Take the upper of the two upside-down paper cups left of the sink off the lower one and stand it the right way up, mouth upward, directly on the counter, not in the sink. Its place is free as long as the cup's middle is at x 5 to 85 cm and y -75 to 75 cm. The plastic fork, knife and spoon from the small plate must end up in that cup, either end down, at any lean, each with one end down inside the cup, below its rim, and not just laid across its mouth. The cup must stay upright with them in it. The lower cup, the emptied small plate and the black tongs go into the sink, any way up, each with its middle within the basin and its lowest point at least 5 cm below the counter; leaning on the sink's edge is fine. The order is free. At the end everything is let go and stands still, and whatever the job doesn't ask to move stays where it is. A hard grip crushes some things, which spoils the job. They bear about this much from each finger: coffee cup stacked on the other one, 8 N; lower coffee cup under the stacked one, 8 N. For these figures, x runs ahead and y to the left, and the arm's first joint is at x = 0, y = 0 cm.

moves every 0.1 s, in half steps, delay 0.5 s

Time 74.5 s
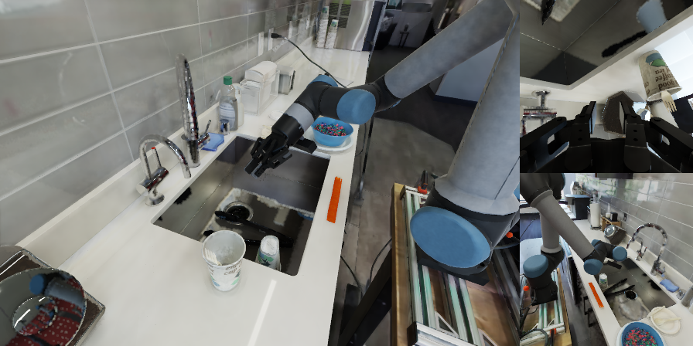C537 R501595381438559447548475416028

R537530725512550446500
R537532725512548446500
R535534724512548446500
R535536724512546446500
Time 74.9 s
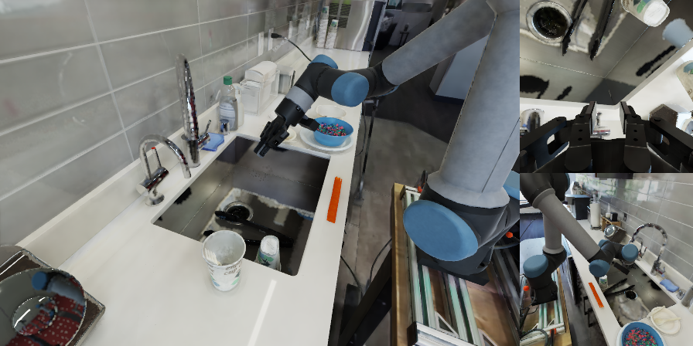C537 R506597408444575464522471407028

R534538722513546448500
R533540721513544448500
R531542717513542451500
R530544712513540451500
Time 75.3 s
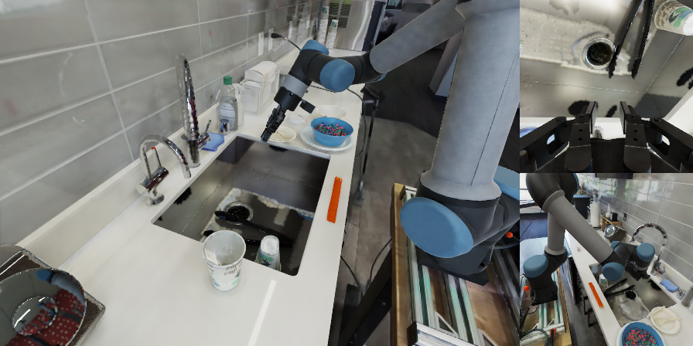C537 R510600435457588478497474403028

R526546694510536456500
R522546676510532462500
R516558650507526470500
R512570629507520476500
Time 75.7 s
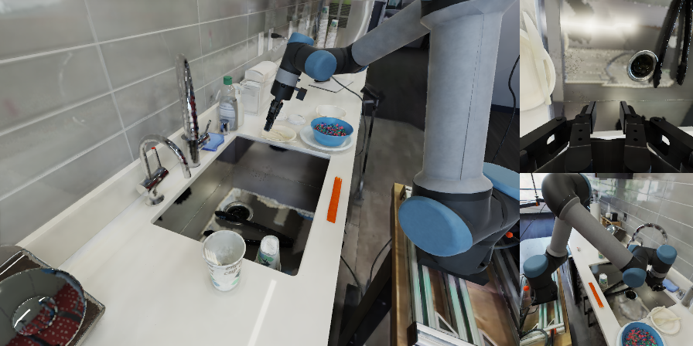C537 R514604462474596490474483405028

R508560591504512484500
R505546559501508490500
R504530533500504494500
R501518516
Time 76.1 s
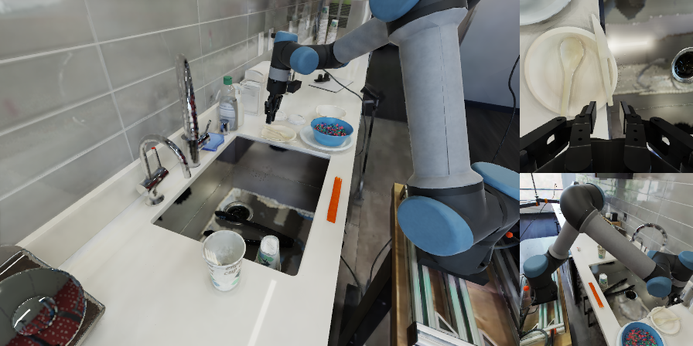C537 R517609486491600497457494410028

R501512507
R500510503
R501508501
R500506500
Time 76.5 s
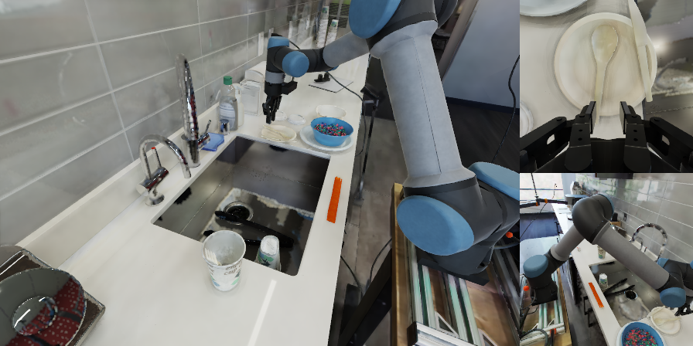C537 R518615498499600500451500413028

hold
hold
hold
hold
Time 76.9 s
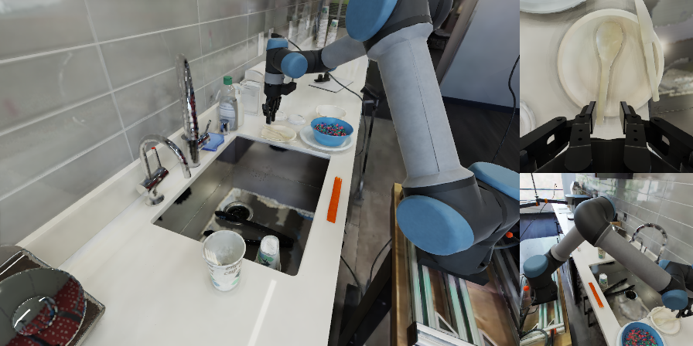C537 R518616499500600500451500413028

hold
R504516504500512500500
R510534510500524500500
R510548510500524500500
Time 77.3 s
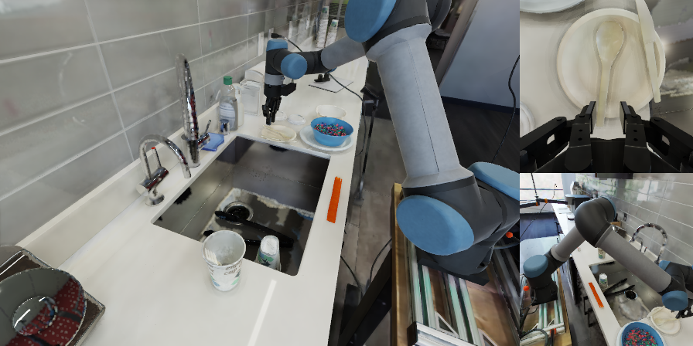C537 R518617500500600500451500413028

R508558509500520500500
R507546504500514500500
R504534501500508500500
R503522500
R503512500
R501508499500500500472
R501506499500500500472
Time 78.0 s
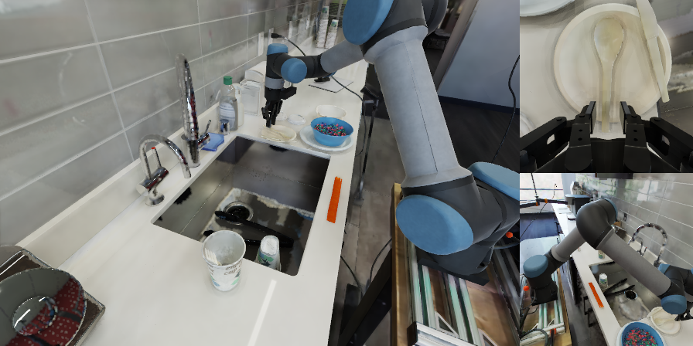C537 R519622501500600500443500418028

R501504499500500500472
hold
R501502499500500500486
R501502499499500499490
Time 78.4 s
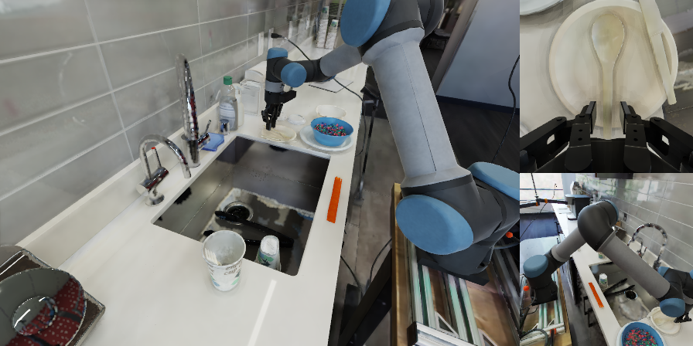C537 R519624501500600500441500419028

R501500499499500499490
R501500499499500499490
hold
hold
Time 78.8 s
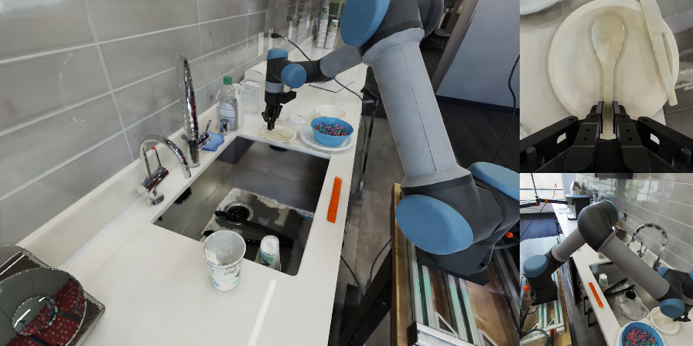C537 R519625501500600500441500419010

hold
hold
R500482500
R500462500
R500446500
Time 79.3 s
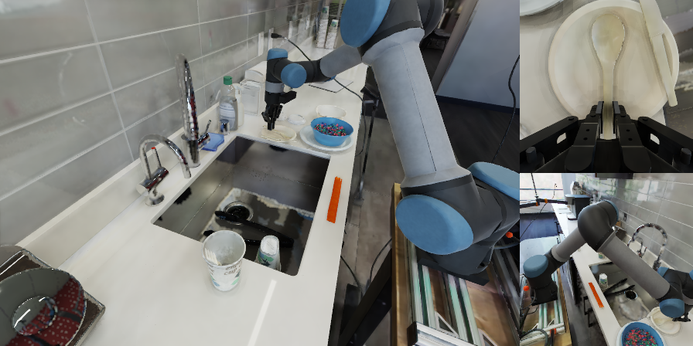C537 R520625501500600500441500419010

R499432501
R497438503
R499450504
R499464504
R499474504
R497478506
R497480506
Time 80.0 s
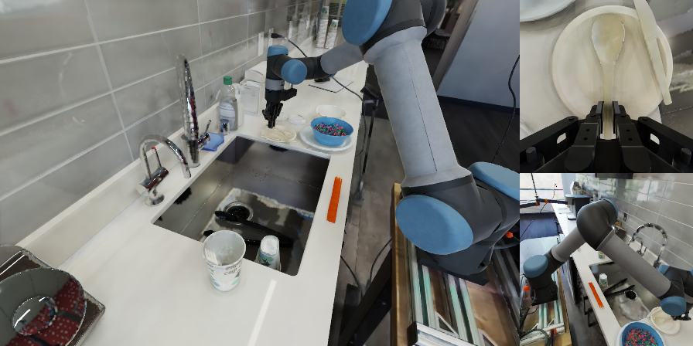C537 R520621500501600499441499419010

R497482506
R497486503
R499492501
hold
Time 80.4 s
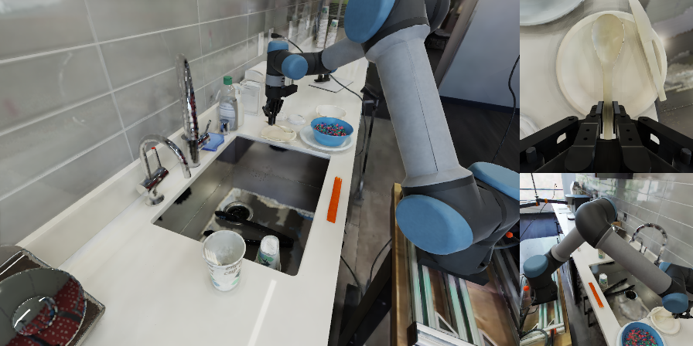C537 R520618500501600499441499419010

hold
R499504499
R499506499
R499506499
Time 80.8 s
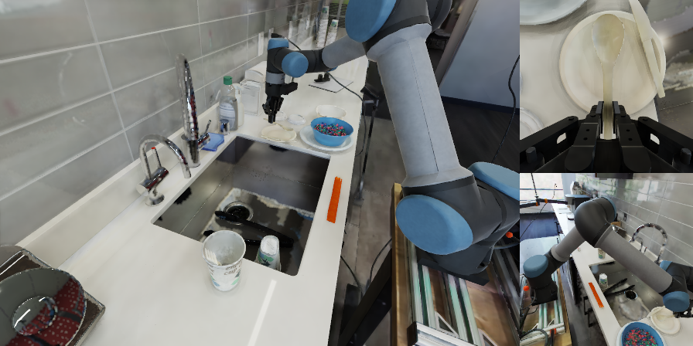C537 R520616501500600500441500419010

R499506499
R499504499
R500504497
R501504499
R501504499
R501504499
R501504499
R501504499
R501504499
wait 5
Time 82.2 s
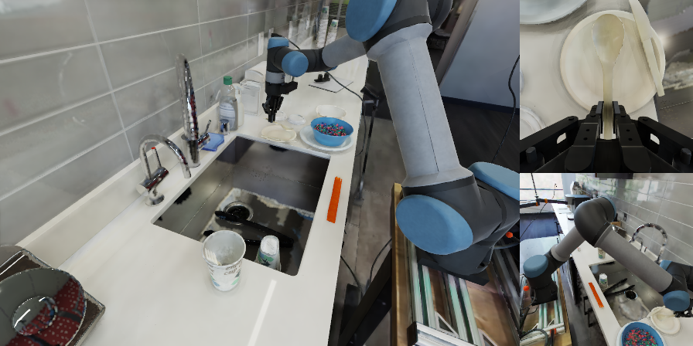C537 R519616501500600500441500419010

R499474482499496504490
R497450460497494508490
R495420418496486516490
R492394381493480524490
R490392344493474532490
R487396319493470538490
R486404303491466542490
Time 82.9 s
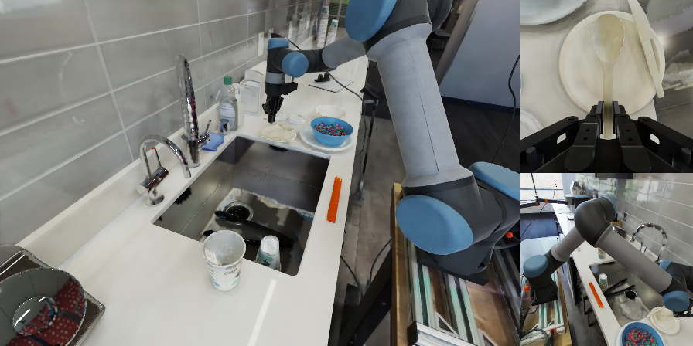C537 R520616500500600499442499419010

R484410293493464547490
R483416289494464548490
R484418288495464549490
R484422288495464552490
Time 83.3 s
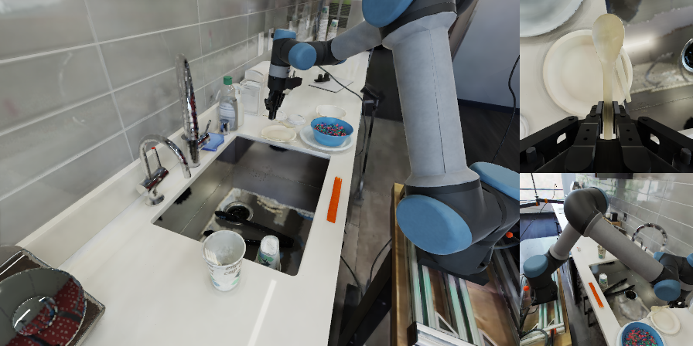C537 R519605485490599495449491414010

R484424285497462554490
R484426285498462558490
R486428284500462559490
R489434301501466558490
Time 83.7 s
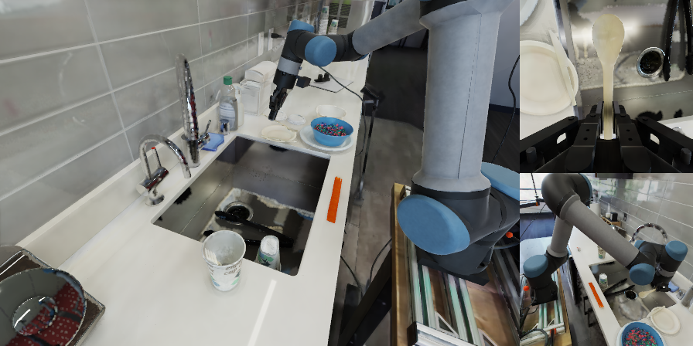C537 R517596463475596490463480409010

R490440316504468555490
R488446320504468555490
R486448320504466558490
R479452308504458561490
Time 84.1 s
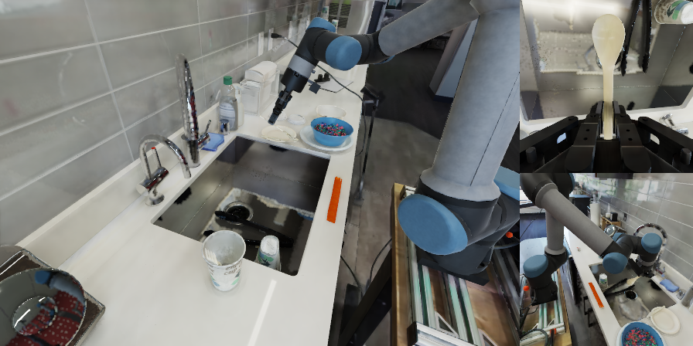C537 R515588437456588482483472405010

R472454298501450564490
R465458288500442565490
R459462285498436564490
R453466282498430564490
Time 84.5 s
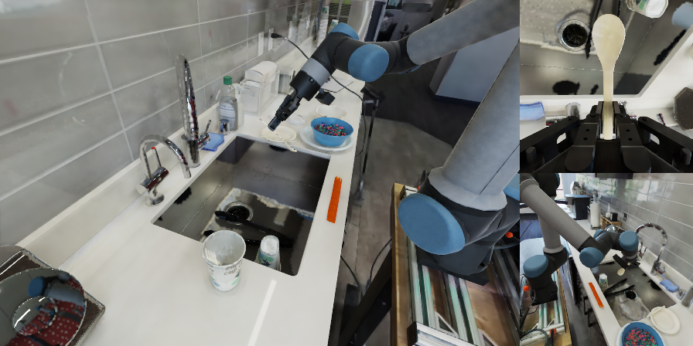C537 R513581414440576475503471404010

R449470280497426562490
R445474282495422561490
R442480285495418558490
R449484314495428549490
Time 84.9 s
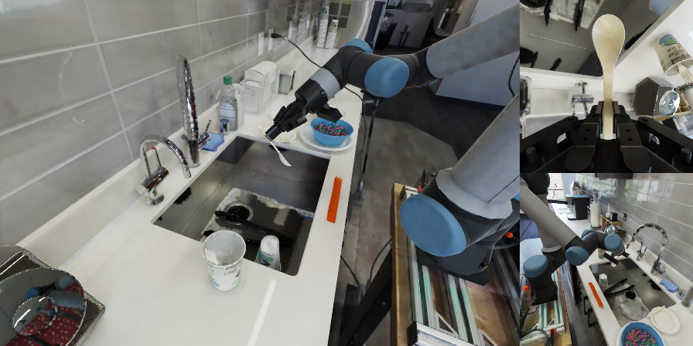C537 R510576390429559462529475408010

R454486343497438542490
R468490391498456530490
R479492433498472518490
R487494465500486511490
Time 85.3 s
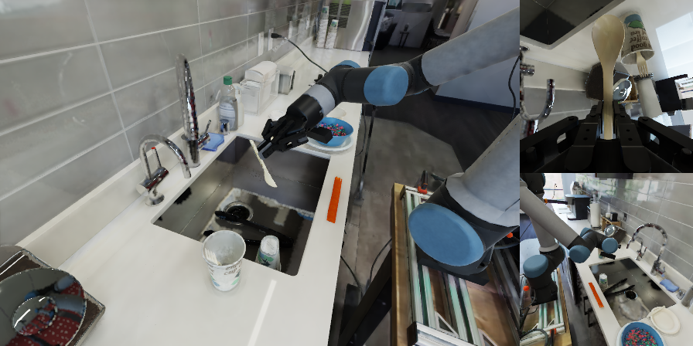C537 R504573364432540439561485422010

R492494483500492506490
R496494493
R497494497
R499496499
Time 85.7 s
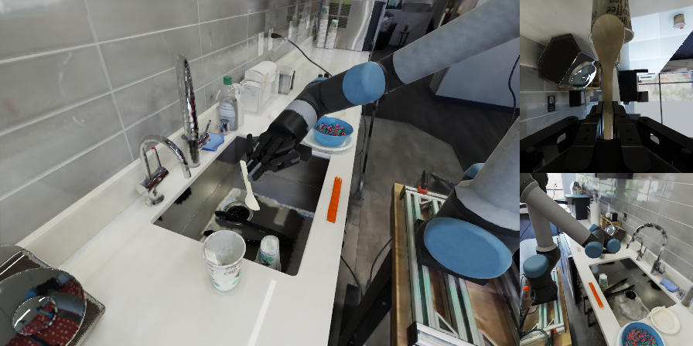C537 R498572343446527421582498443010

hold
hold
hold
hold
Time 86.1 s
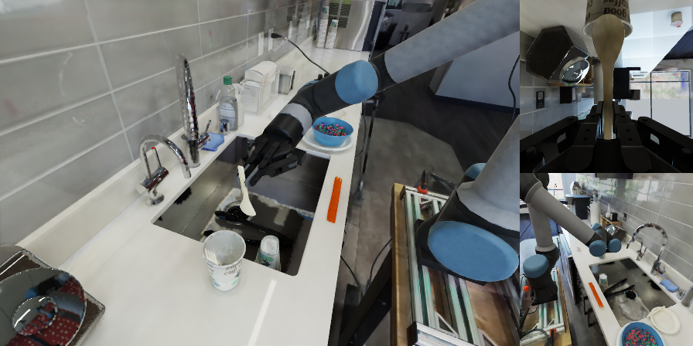C537 R498571341448526419584500446010

R485500479
R471500456
R454510428
R443520408
R450554418
R462584430
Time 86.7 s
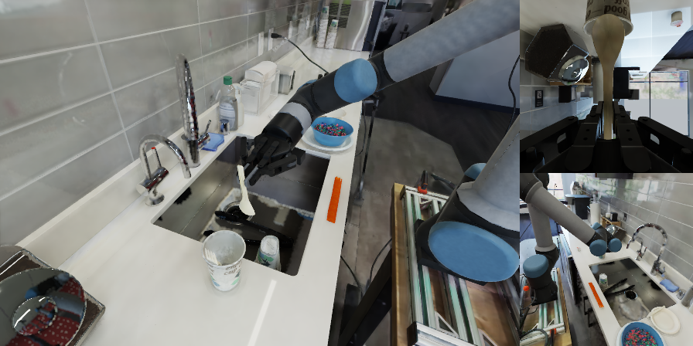C537 R497571341448526419584500446010

R479604453
R490614470
R497604483
R501590490
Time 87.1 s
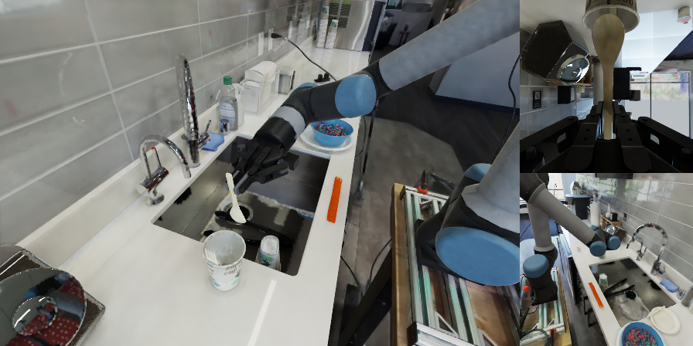C537 R492572334448526419584501446010

R503578494
R503568497
R503550497
R503534497
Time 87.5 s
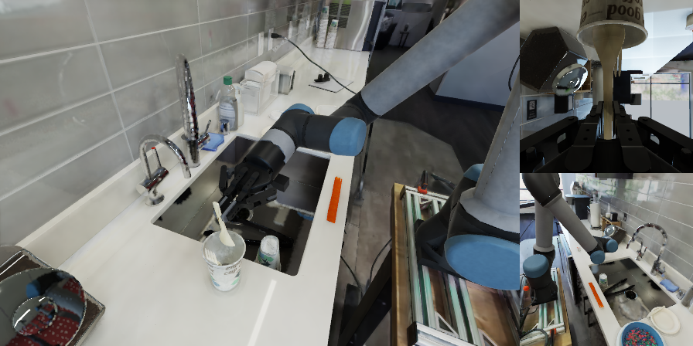C537 R488583328448526419584501446010

R503520497499502499519
R503512497499502499519
R503508497499502499519
R503504497499500499519
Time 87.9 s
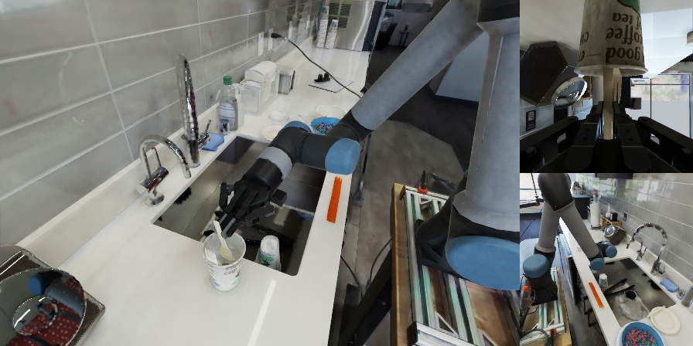C537 R488592327448526419584501446010

R501502499500500500510
hold
hold
hold
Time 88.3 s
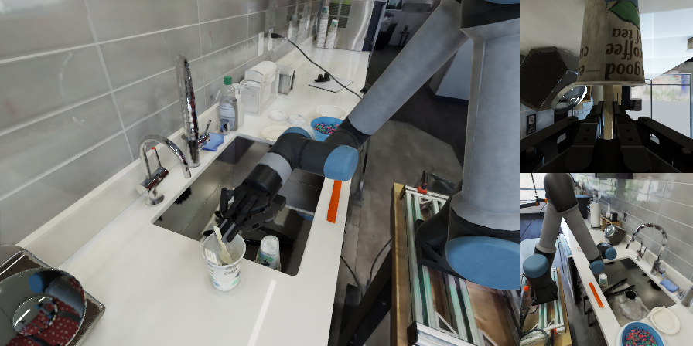C537 R488595327447526419584500446014

hold
hold
hold
hold
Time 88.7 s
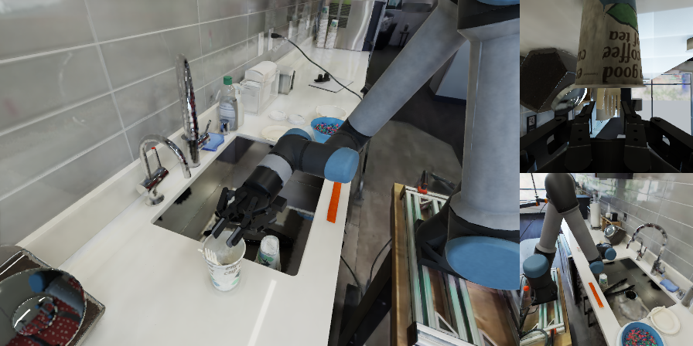C537 R488596327447526419584500445029

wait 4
R514486526
R529476550501502499500
R543472595501508490500
R553472633506516483500
R554482669509528469500
R551494694513536459500
R547504710514544452500
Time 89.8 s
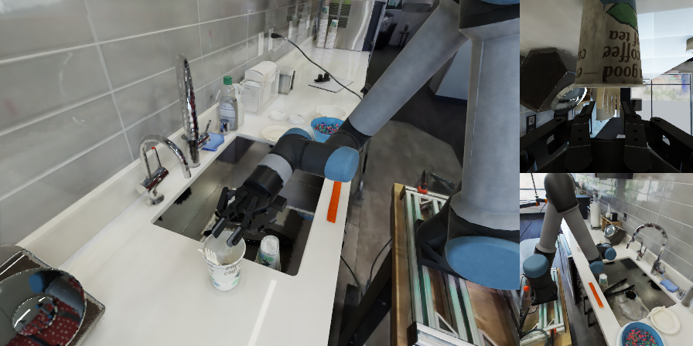C537 R489595328447526419584500446029

R544512721516548448500
R542516725516552445500
R542518731517552444500
R542520731519554442500
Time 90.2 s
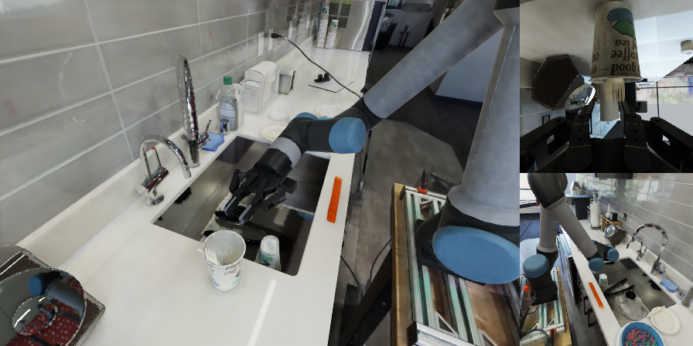C537 R494592342445531423580496441029

R542520734519552442500
R542522734519552442500
R544524732519552442500
R544528732520552441500
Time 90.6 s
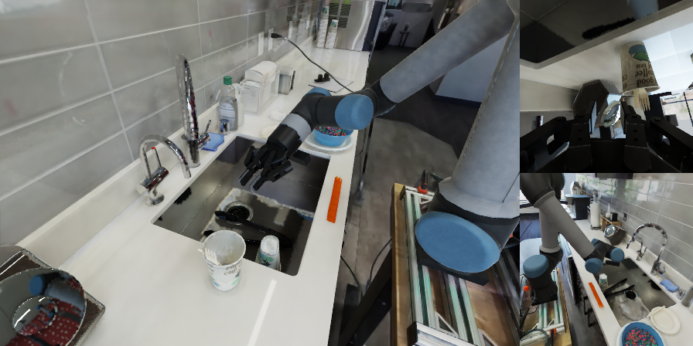C537 R499593367440548436566485426029

R545530731520552441500
R545534731522550439500
R545536731522550439500
R545540731522548439500
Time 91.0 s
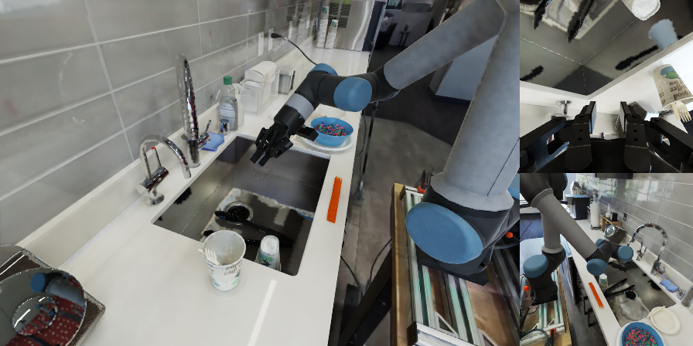C537 R504596395442567454544478413029

R545544728523546438500
R545548725523544438500
R545552722522542436500
R543554700520538441500
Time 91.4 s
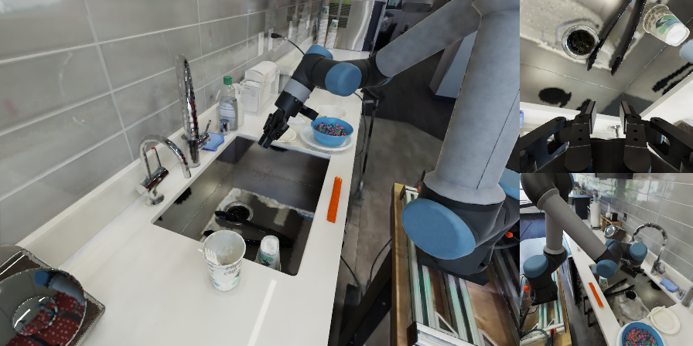C537 R509599422453584471520478404029

R537554677519532448500
R529566649513524459500
R520578626510518468500
R514566588506512480500
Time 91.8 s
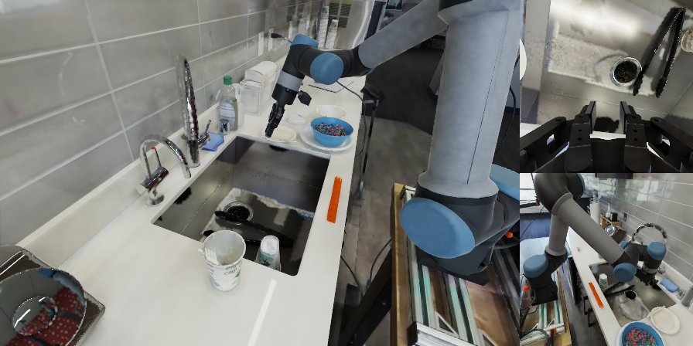C537 R514603449472595487496486401029

R507552555503508489500
R504534530501504493500
R503522514
R503516509
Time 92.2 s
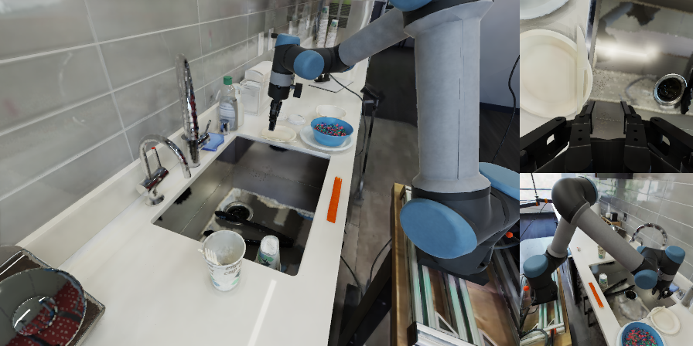C537 R519609472493600498481496402029

R501512504
R501510501
R501506501
hold
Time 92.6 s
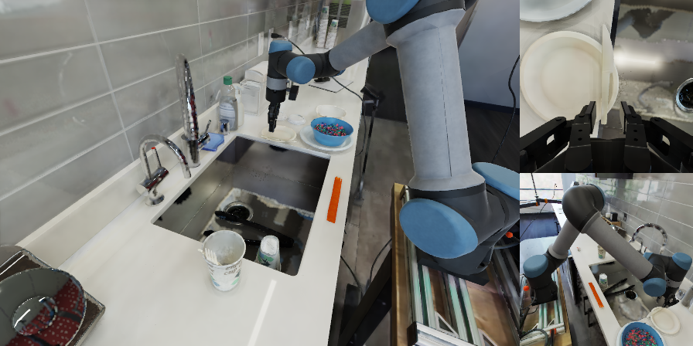C537 R519615480499600500477500403029

hold
hold
hold
hold
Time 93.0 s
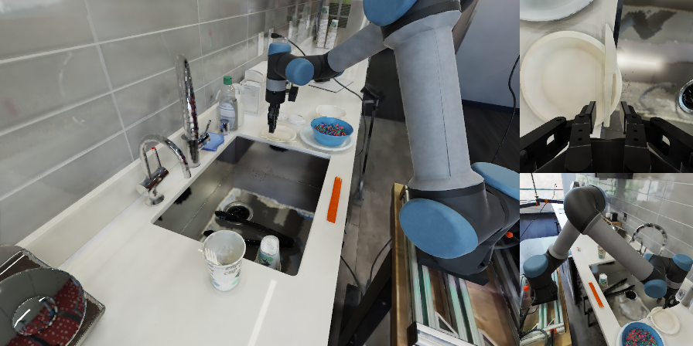C537 R520616481500600500477500403029

R500516500500502500500
R499536499500504500500
R499550499
R500558497
R500548497
R500534497
R501522496
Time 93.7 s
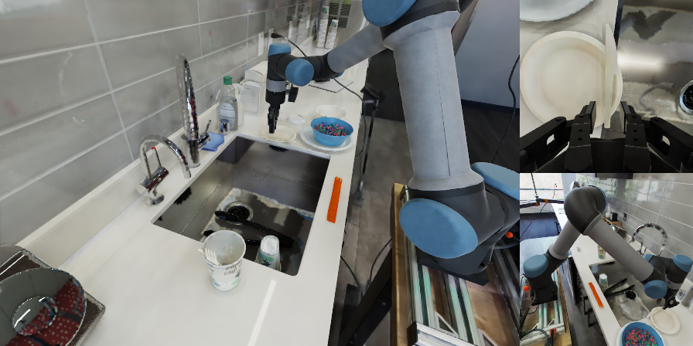C537 R520617481500600500476500403029

R501512496
R501508496499500501471
R501506496499500501471
R501506496499500501471
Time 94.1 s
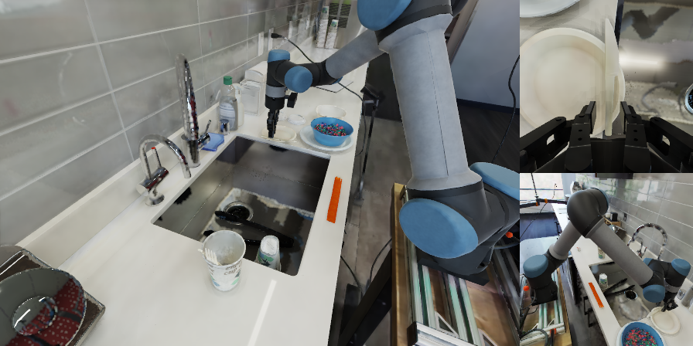C537 R520623481500600500475500403029

R500504497
R500502497500500500485
R500502497500500500491
R500496497500500500491
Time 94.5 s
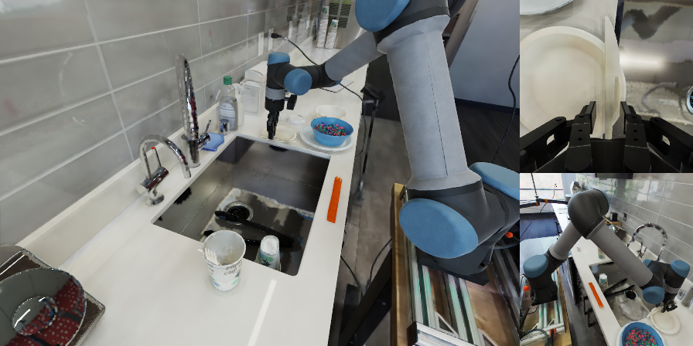C537 R520624481500600500475500403029

R500496497500500500491
R500496497
R500496497
R500496497
